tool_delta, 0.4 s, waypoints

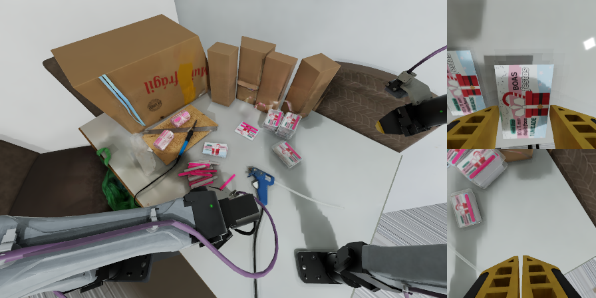R 425 328 265, -14 92 37, 94 1 33, 0. L -30 511 34, 1 100 1, 62 0 -78, 48. Camera 547, 0 86 51, 100 0 0

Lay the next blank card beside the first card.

R500500500500500500500 L510504503498509498494
